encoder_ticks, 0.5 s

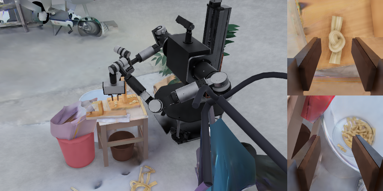R joints 157 -95 -122 -89 24 120 33, 542 -124 480, 47 10 -87, 17 -98 -2, 30. L joints -155 -103 137 -69 -56 107 41, 567 69 525, -8 -30 -95, -97 26 0, 29. Camera 868 1477 1529, -28 -78 -56, -94 34 0
3837,972,661,1038,2325,3411,2429,30,289,873,3601,1263,1409,3262,2515,29

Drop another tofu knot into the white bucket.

3904,784,541,972,2332,3490,2604,30,289,873,3601,1263,1409,3262,2515,30
